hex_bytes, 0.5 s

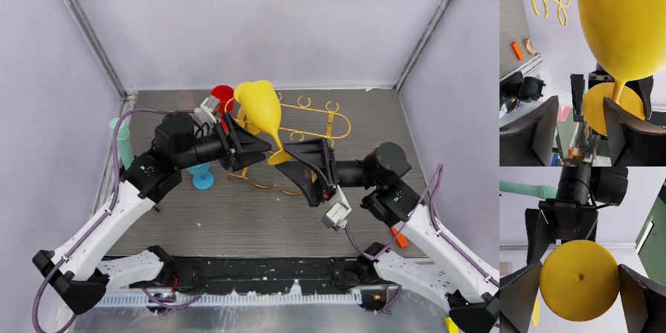R 62 539 323, -99 -11 -7, 11 -99 -8, 75. L 13 563 363, 90 19 39, 23 -97 -6, 45. Camera 965, -2 87 50, 100 2 0

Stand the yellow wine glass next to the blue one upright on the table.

7FC7FE8048008008009BD8038078057F07F67F77A7
